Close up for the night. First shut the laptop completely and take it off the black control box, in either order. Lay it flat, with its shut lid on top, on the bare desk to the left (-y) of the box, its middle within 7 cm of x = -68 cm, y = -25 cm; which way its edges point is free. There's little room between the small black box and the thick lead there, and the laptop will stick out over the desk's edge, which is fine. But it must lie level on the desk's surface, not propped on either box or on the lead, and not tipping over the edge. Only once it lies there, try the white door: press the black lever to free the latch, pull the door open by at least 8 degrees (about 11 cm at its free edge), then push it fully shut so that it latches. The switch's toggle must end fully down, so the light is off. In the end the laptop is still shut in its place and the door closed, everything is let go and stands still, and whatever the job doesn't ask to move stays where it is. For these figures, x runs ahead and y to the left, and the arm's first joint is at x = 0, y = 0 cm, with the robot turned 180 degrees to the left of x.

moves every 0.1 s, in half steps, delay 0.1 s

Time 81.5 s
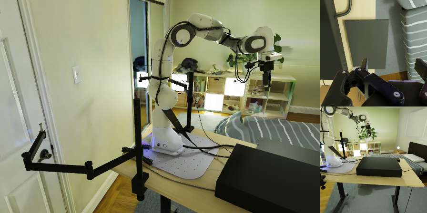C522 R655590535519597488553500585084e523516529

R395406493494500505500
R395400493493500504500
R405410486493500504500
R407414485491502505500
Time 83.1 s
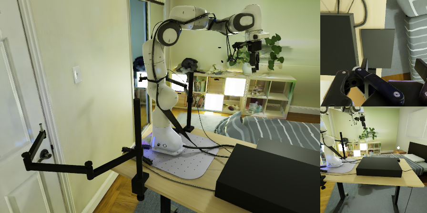C522 R635567536516598485553504584084e507513523

R504506503
R505502502
R507500501
R507498501
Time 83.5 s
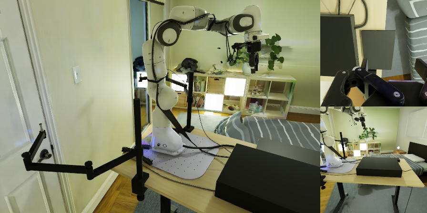C522 R635568536515598485553505585084e507513523

R507498501
R507498501
R507498501
R507498501
R504500500
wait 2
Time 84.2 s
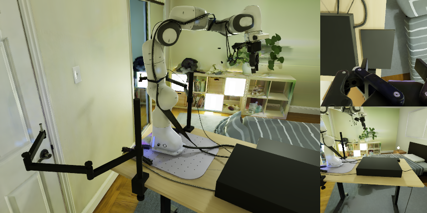C522 R635568536516598485553504585084e507513523

hold
R501502506497498499500e501500502
R499502523495492498500e501500502
R495504552490482498500e497500504
R488506590485470497500e495500503
R479508625479456495500e490500503
R466510657473442491500e485500501
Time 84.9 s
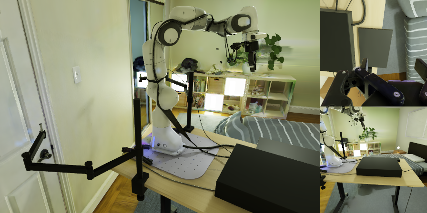C522 R635568547520596481543509590084e507513524

R449508684469430487500e479500498
R427506704465420484500e472500494
R401500722462410479500e468500485
R373496734462400475500e465500480
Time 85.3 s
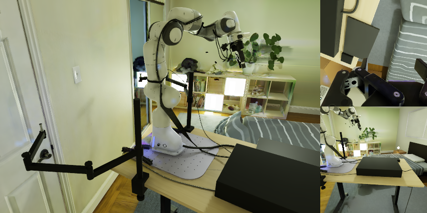C522 R627569579536590475511523597084e506513525

R343492745459390469500e463502472
R378494664471420479500e470502473
R354492663471416474500e474502466
R325488671469404466500e477502460
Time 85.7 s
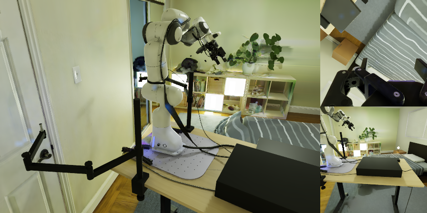C522 R606568614558579483472540587084e503513524

R262484702464384456500e479504455
R302490645472412467500e483504459
R266490634474406462500e486504455
R235484623476398454500e494506449
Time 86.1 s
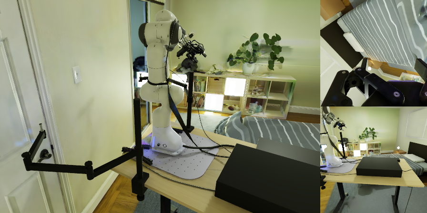C522 R573566643576565507444559559084e501513521

R296486585481420463500e496506457
R239490574482410456500e501506450
R193490555482396448500e508508446
R263492534485418458500e508508455
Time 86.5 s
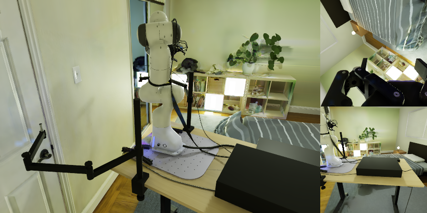C522 R532564660577549541439576524084e500514516

R217496504489410452500e515508450
R185496474493400443500e523510448
R260496471494422454500e520508456
R228502431498414449500e530510453
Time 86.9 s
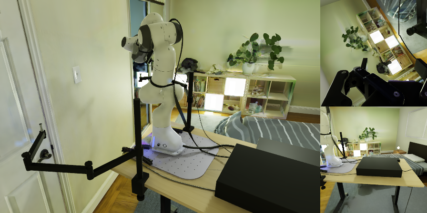C522 R484564662558533574455589496084e502515512

R212506394502406443500e538512451
R285504411503426453500e533510460
R270512369508422451500e540512459
R268516338513414446500e547514460
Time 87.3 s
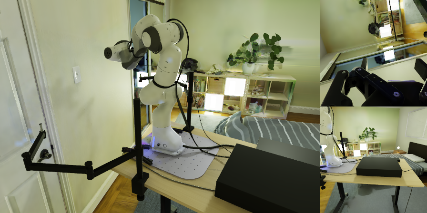C522 R444566648528521594481597484084e506516508

R329510370512434458500e538512469
R329516338516430456500e545512470
R336522317519428454500e551514472
R330528284524420451500e555514476
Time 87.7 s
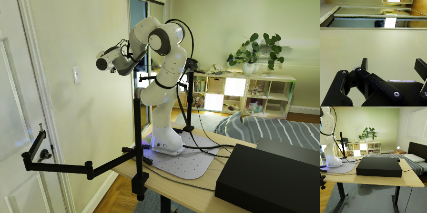C522 R411569624492512599508599489084e511517505

R349534268528420454500e559516479
R382532280528428459500e559516483
R418528306526438464500e555516485
R446522343525450469500e548514489
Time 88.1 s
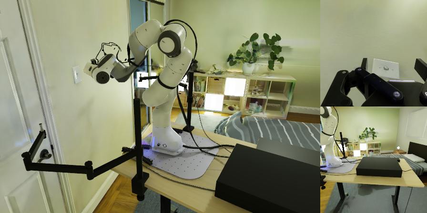C522 R388576589454506589528595509084e517518504

R469516383522462477500e540512491
R487506426517476485500e529510492
R500500464511488490500e520508492
R505494488506496495500
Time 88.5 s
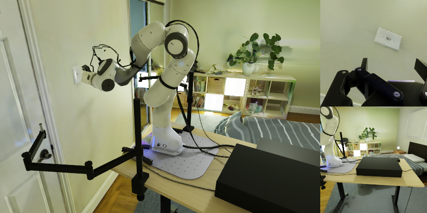C522 R383579573440504580534592521084e521519504

R507490501504500495500
R506490503
R506490503
R506490503
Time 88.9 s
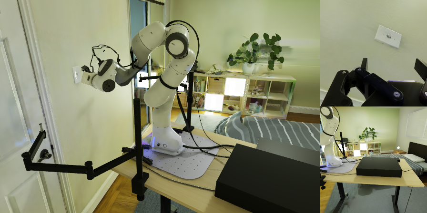C522 R383579573440504580535591522084e522519504

R506490503
R506492503
R507496505
R505500506
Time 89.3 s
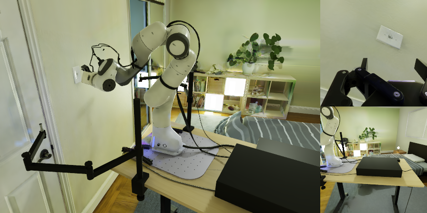C522 R383578573439503579535591524084e523519503

R504502507
R501504506
R500504504
hold
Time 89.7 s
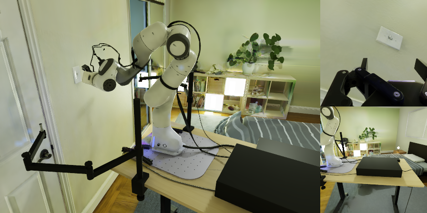C522 R384578573440503580536590524084e523520503

hold
hold
hold
R495506498e493496504
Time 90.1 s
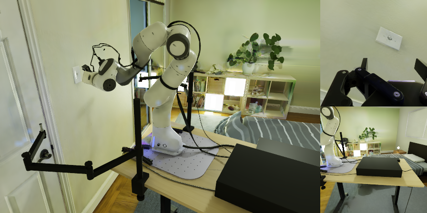C522 R384578573440503580536591523084e523520503

R480518492498496496500e479492511
R462536483498492492500e458484524
R437562474496486488500e428474539
R410586461494480485500e397466558
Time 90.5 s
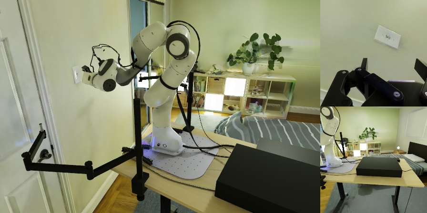C522 R383582572439506579538590522084e520518504

R385612447491474482500e365464574
R368638435485470483500e337468593
R357662423477468482500e314478607
R353682411473468482500e296494619
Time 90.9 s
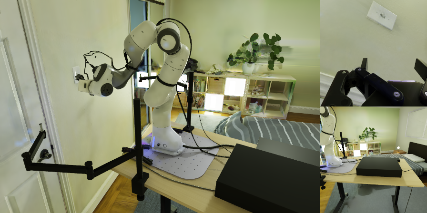C522 R370598564431516570544586524084e506515513

R353700398469468484500e284516627
R385650420475476490500e330520599
R391660407474476493500e329540600
R398670393470474493500e328560602
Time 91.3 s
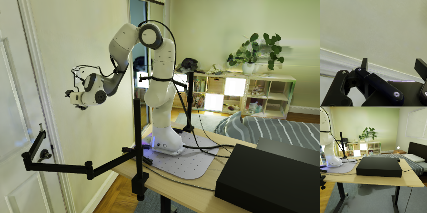C522 R356622552425533558551584518084e483516526

R400686367461472495500e321582610
R405700355455476496500e317606617
R413700353452480498500e322628617
R423692355452484498500e334642610
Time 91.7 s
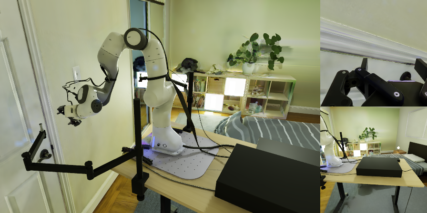C522 R347647534421546540554584510084e463526538

R435678360453488500500e354650600
R446656368454492501500e376650587
R455634382457494504500e398642573
R463608398463498503500e419628557
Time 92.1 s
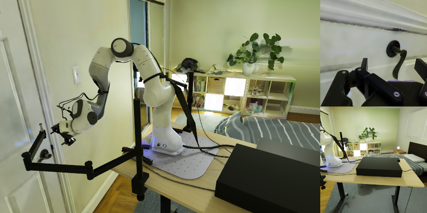C522 R341671516421556525557582496084e445542550

R469582417471500504500e440606545
R473554440479500507500e457580531
R478530457486500507500e473554518
R481512472491500509500
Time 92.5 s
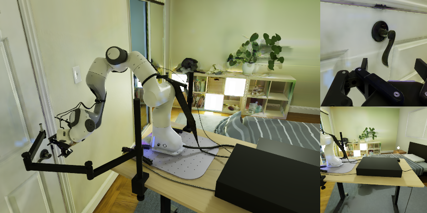C522 R339682508422560518559580487084e438553555

R485502479494502510500
R487498480496500509500
R490498480496500509500
R492500480496500509500
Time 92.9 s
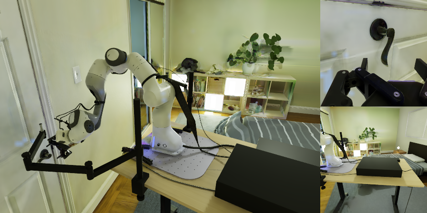C522 R338682507422560517558580486084e437555556

R494502483497500508500
R496504488
R499504494
hold
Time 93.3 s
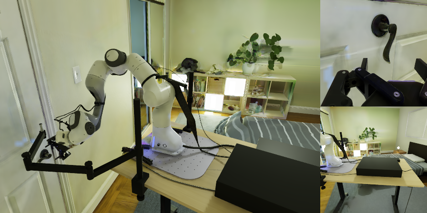C522 R338682505420557517555582485084e437557556

hold
R498496501
R498496501
hold
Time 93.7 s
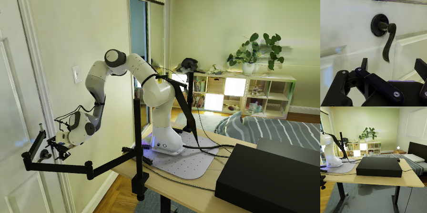C522 R338682505420557517555582484084e436557556

hold
hold
R481512498500500500463
R462524497500500500463
R438542494502500499464
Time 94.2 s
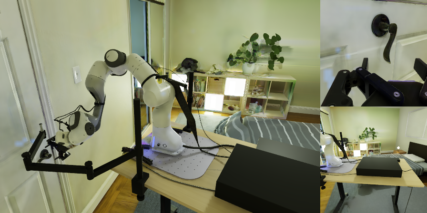C522 R336682505419557517554582484072e436559556

R425562489501498497474
R431566488500498496484
R435568488500496496494
R441564490501496493500e466568477
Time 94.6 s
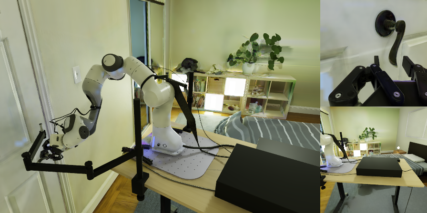C522 R327687505419555518553583483046e432565554

R446558496501494493500e472558476
R447552498502494495500
R462538497502494495460
R478528496500494496460
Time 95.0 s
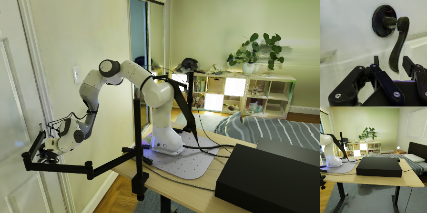C522 R320693505419556518553583483044e429572552

R490522494500494496460
R495518496502494495466
R495514496502496495475
R495510498503496496483
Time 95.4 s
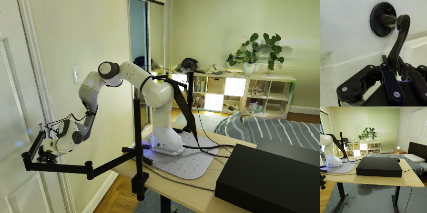C522 R319694505419557518554582483017e428574552

R495508498503496496483
R495504498501498497483
R496504500
R496502500
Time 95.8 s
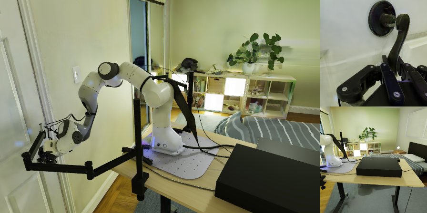C522 R319695505420557517555582485017e428574551

R496500500
R496500500
R496506500508502498490
R496512500518502495490
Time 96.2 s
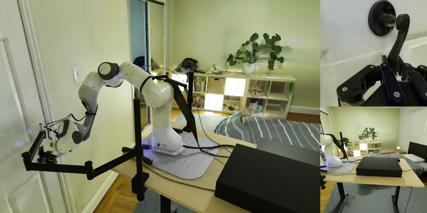C522 R319695505420558516556582486017e427575550

R496520502531502491490
R495526503542504490490
R496530505549504490490
R497532506555504489490
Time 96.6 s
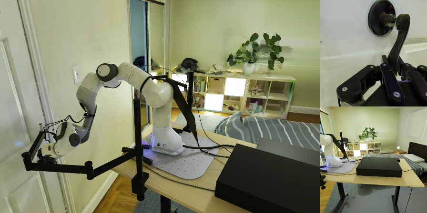C522 R319699505423559525561580500017e426576545

R497534508557504489490
R498534510557504489490
R498532514557504489490
R499532516558504486490
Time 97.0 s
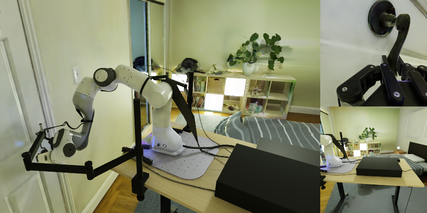C522 R319704506427554541565573521017e423580535

R499530516556504487490
R500530518554504488490
R506524512545504490490
R513518507534506492490
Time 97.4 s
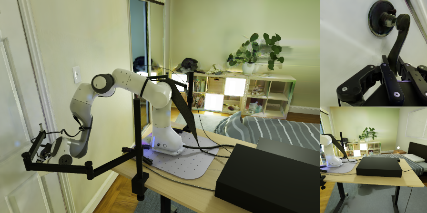C522 R320707508430547554569561538017e422586528

R524512499521508493490
R537508492512510496490
R553504481499512498490
R569500473491514500490
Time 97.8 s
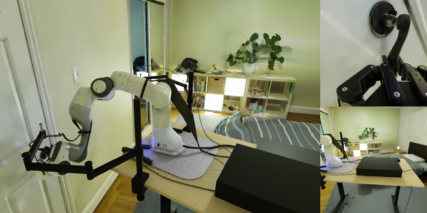C522 R321708508431543558571558541017e422588524

R585496463481514503490
R597492457473514505490
R607490449469514505490
R612490447467514506490
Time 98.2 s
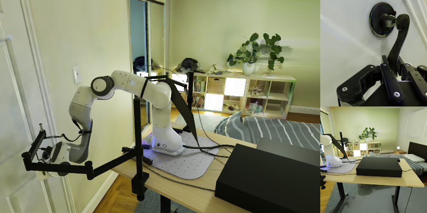C522 R326706505433545559570564531017e422585524

R616490445467514506490
R615490443468514508490
R612490442468512508490
R605490446470512507490
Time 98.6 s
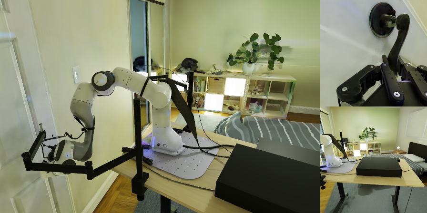C522 R336704500434549557568571518017e423580525

R591492453473508505490
R579494457475508504490
R572496461479506502490
R565498464480506501490
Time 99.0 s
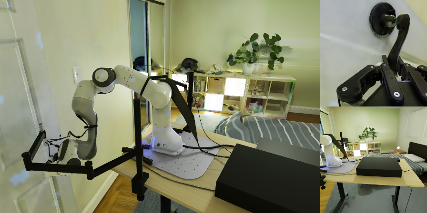C522 R343702496434551555566575509017e424576526

R562498468483504502490
R559500470485504501490
R548502475487502500490
R536502482488500499490
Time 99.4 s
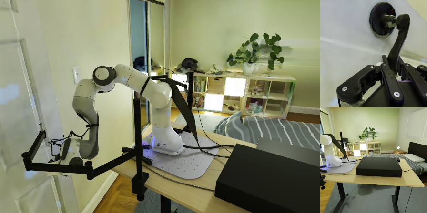C522 R346702494434552554564576505017e424575526

R527502486490498498490
R523504488490498498490
R523504488490498498490
R523504488490498498490
R523504488490498498490
R523504488490498498490
R523504488490498498490
R523504488490498498490
R523504488490498498490
R523504488490498498490
R523504488490498498490
R523504488490498498490
R523504488490498498490
R523504488490498498490
R523504488490498498490
R510508497499496494490
R497514506506492490490
R478520518515488485490
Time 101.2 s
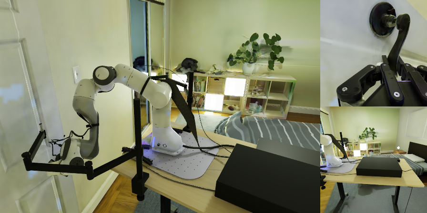C522 R346702494434552554565576505017e424575526

R461526529525486483490
R449528537531484482490
R442530541536484482490
R441528539535484484490
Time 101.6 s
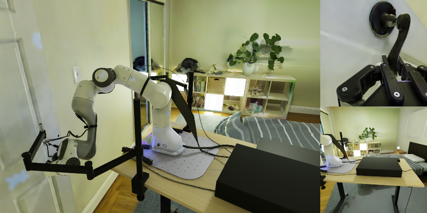C522 R338704499435551556569570517017e423578526

R441526539531484486490
R446522535528486488490
R447520532524486490490
R456516525516488492490
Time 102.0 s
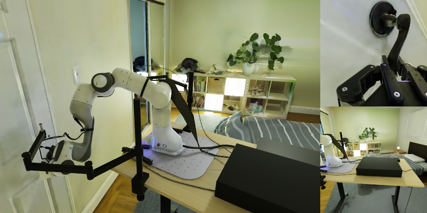C522 R328706504433547558571564530017e422583525

R466512517508490494490
R477508512503492496490
R484508508501492497490
R491506505496494497490
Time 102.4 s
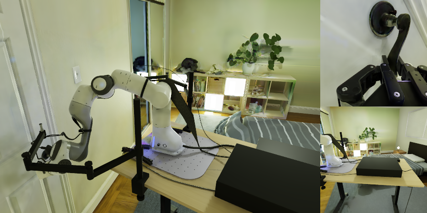C522 R322707507431546556570563534017e422586525

R496504502495494498490
R498504501493496499490
R500504500493496499490
R502502499491496500490
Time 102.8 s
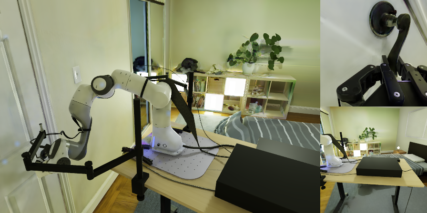C522 R320706507430547554569564534017e422586526

R499500498489496501490
R495500498485494501490
R491498500483494502490
R490494498478494505490
R489490497474494507490
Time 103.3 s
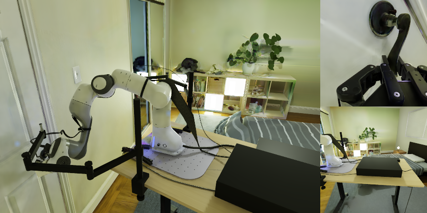C522 R320706507430549553569565532017e422585528

R490488494468494508490
R490486494464496509490
R490482494461496511490
R493478495459498512490
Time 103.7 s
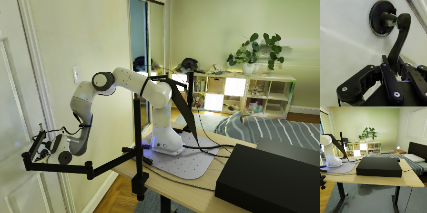C522 R319704506428553546567570525017e423582532

R493476495457498513490
R494474497455500514490
R494474497455500514490
R495472496454502515490
